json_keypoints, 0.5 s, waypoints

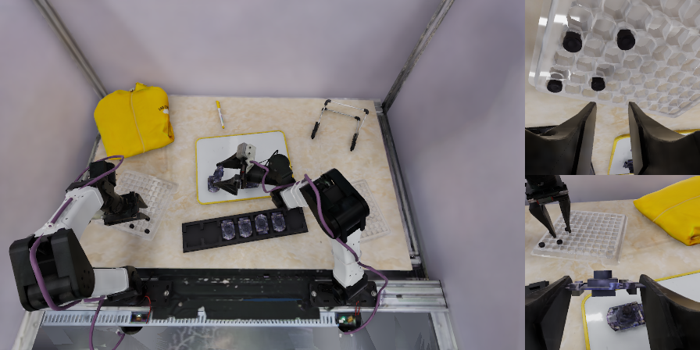R 327 72 150, 10 99 8, 100 -10 -1, 64. L 239 321 50, 11 0 -99, 97 21 11, 30. Camera -82 -48 931, 46 -2 -89, 0 -100 2
{"right": {"points": [315.6, -46.7, 139.8, 285.4, 76.4, 150.2, 369.2, 68.3, 149.1]}, "left": {"points": [225.6, 320.9, 169.4, 263.0, 326.0, 52.8, 214.4, 315.5, 47.5]}}

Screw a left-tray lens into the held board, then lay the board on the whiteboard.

{"right": {"points": [315.4, -46.7, 139.8, 305.7, 74.5, 149.9, 349.0, 70.2, 149.4]}, "left": {"points": [228.9, 322.5, 145.8, 253.5, 326.4, 25.8, 204.8, 315.6, 25.9]}}
